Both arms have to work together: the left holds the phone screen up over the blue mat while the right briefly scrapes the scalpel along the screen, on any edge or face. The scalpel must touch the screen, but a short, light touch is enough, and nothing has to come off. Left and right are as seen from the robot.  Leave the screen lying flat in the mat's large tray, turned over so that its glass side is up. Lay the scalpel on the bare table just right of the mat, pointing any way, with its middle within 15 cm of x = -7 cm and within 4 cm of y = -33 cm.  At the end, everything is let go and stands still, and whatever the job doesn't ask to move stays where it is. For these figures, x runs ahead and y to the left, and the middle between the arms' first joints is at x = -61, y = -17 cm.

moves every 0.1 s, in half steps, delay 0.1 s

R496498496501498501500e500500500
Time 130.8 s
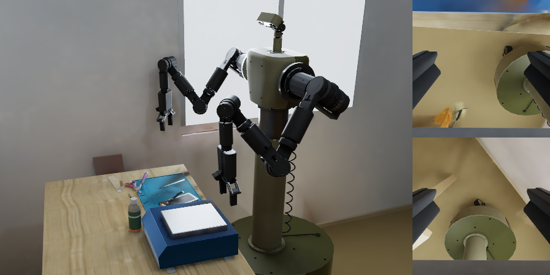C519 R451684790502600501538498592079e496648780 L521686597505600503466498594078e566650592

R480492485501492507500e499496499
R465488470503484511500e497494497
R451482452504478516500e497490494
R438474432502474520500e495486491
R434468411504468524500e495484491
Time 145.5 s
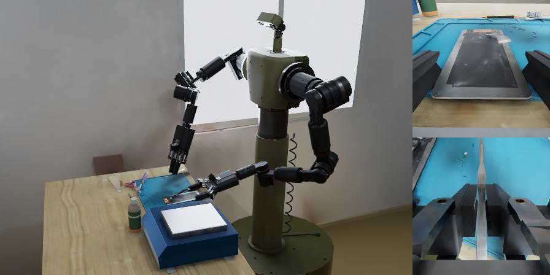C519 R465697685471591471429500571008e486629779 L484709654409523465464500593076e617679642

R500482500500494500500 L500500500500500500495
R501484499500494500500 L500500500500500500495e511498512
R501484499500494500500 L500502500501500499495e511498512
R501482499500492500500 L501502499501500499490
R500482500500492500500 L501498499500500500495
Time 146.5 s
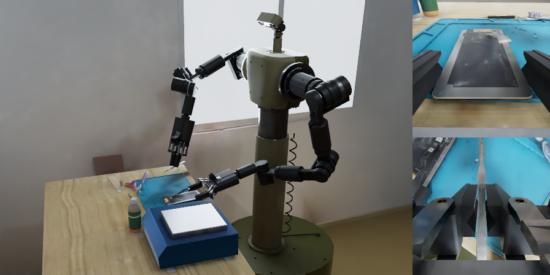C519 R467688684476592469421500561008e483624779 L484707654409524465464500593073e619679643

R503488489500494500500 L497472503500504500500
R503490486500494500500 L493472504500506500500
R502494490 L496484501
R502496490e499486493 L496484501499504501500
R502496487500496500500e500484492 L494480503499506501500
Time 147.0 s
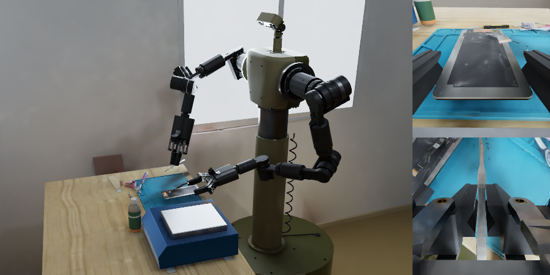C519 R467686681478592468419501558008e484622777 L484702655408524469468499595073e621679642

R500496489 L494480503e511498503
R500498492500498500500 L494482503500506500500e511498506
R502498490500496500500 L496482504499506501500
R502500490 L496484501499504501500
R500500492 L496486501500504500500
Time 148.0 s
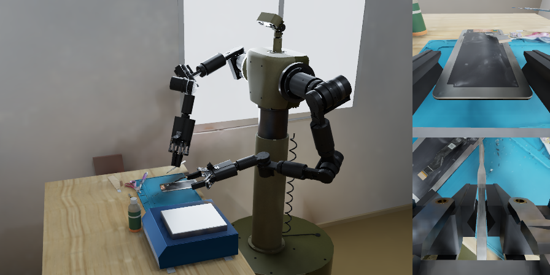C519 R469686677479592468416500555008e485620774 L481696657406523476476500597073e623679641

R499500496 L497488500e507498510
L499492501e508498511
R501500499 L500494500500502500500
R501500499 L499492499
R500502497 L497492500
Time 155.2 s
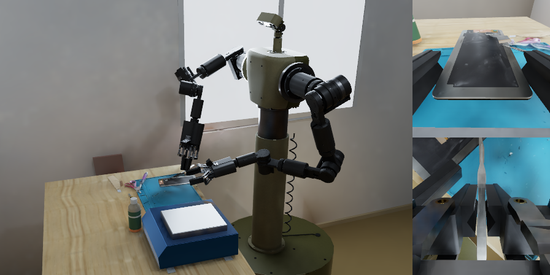C519 R479690678480592467415500553008e485623776 L480692658405523480480500598073e624679641

R497494520
R494500525
R492504527
R495504515
R494502517500504500500 L500500500493502498500
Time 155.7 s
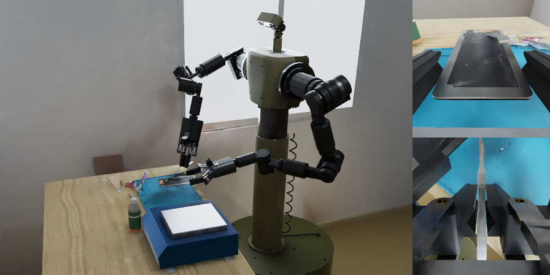C519 R477689683479592467415500553008e483623780 L480692658405523480480500598074e624679641

R491502522500508500500 L501500499485504495500
R491502520500508500500 L500500500486504497500
R488502520500514500500 L500500500470508495500
R485500522500518500500 L500500500451512489500
R490500515500512503500 L500500500468508492500
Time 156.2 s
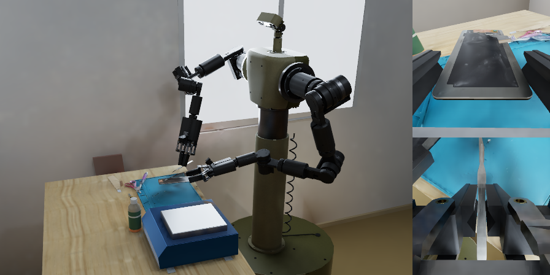C519 R475689689477592469422501562008e481624783 L480691658405523481487527595074e624679640

R488500517500512503500 L500500500458510491500
R485500522500518500500 L500502500431516486500
R488500517500512500500 L499500499453510492500
R490500515500512500500 L499500499449512491500
R487500521499518501500 L500500500424518484500e499500499
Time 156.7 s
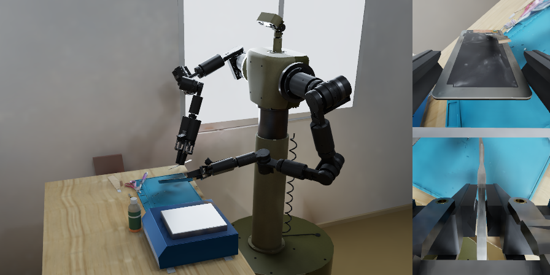C519 R472690693472592473430500572008e481624784 L480691658404522481501569572074e621679637

R490500515499512501500 L500500500449512488500e505500509
R490500515501512501500 L500500500451512489500
R484498521500518500500 L500500500425518486500
R488498517500514500500 L500500500448512489500
R491500514500512500500 L500502500451510489500e504500510
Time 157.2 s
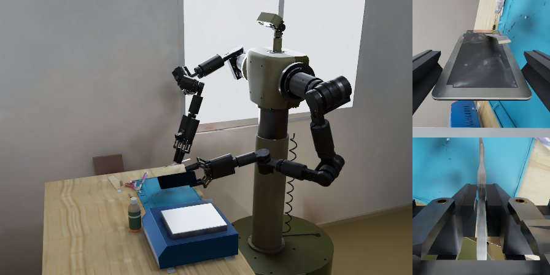C519 R469690698468592476441500581008e481625785 L480691657405523480518596523074e620680635

R487500521499518501500 L500500500425518486500e504500507
R490500515500514503500 L501500499448512489500
R490500515501512501500 L500502500448512489500
R487500521500518500500 L500500503427518484500
R490500515500512500500 L500498500451512489500e505500509
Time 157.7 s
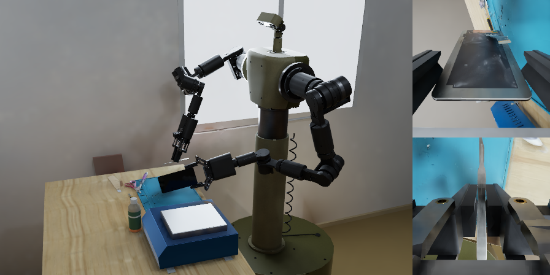C519 R466690703464592481454500589008e481625786 L480691657405523480529586459074e620680635

R490502515500512500500 L500500500449512491500e510500513
R485502520499518501500 L501502501425518486500
R490502515499512501500 L500500500448512489500
R490504515500512500500 L499500499454510489500
R487508521500518500500 L500500500435514487500e504500507
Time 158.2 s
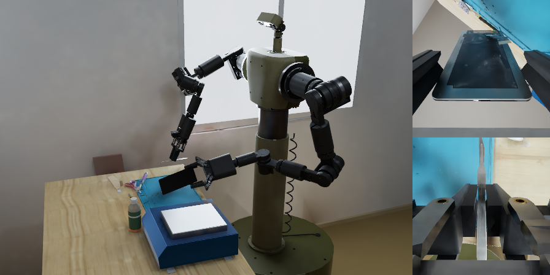C519 R463690707462591485465501594008e481626786 L480691657405523480529550419074e620680634

R490508515501514501500 L500500500452512491500e512498516
R490510515501512501500 L501502501463510491500
R488512520499516501500 L503502500458510491500
R491512517500514500500 L500500500463508494500
R488514517500512500500 L499500499476504495500e512498519
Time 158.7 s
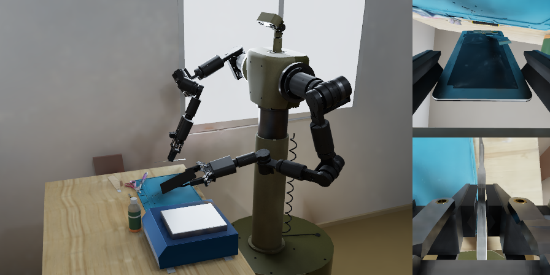C519 R460693712460591491479500598008e481628787 L480691657405522480522510403074e620680635

R487516518499514501500 L500500500483504497500e518498527
R490514515500512500500 L501502501489504497500
R491514517500514500500 L500506500493502498500
R490518518500516500500 L497508500
R491516514500512500500 L497506500500500503500e508498511
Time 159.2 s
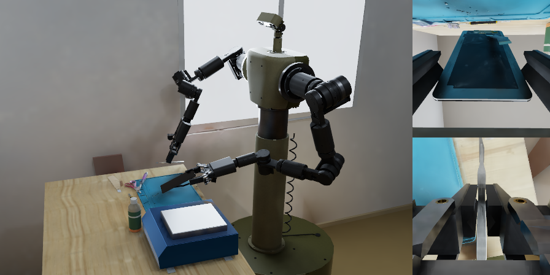C519 R457697716459591496492501600008e482630788 L480692657405522480521500402074e622679637

R493516513500510500500 L499516499500500506500e507498507
R491518514500512500500 L497526500497500506500
R493514510501508501500 L496518499
R496512507500506503500 L496514499499500504500
R494514508499506501500 L496520499
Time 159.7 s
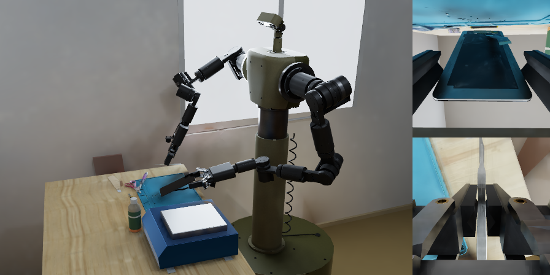C519 R455701720458591500501500600008e483632788 L479696658404517480520501402074e621679636

R496516507500506500500 L497522497497500506500
R496508504 L499512499
R499508501 L499510499
R499510501 L496514499499500501500e499500501
R499510501 L496516499499502504500
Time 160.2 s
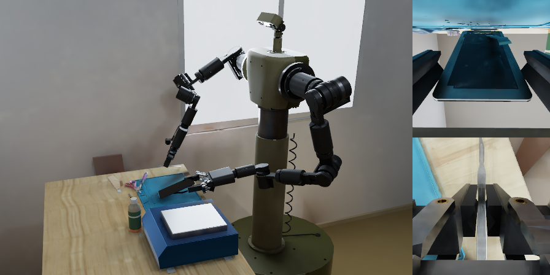C519 R455704721458591501503500600008e483634789 L479701656403515479521500402074e619680634

R499510501500502500500 L499512499
R500508500 L499510499
R500506500 L499510499499500501500
R500508500 L499510499
R500508500 L499508499500500503500
